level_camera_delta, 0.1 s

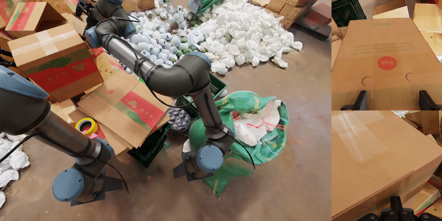R -411 520 719, -72 69 1, -7 -9 99, 0. L -670 528 524, 40 82 41, -61 -10 79, 70. Camera 1569, 8 87 48, 100 -9 0

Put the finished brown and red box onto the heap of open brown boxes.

R484503500500501502501 L487500508502502501499
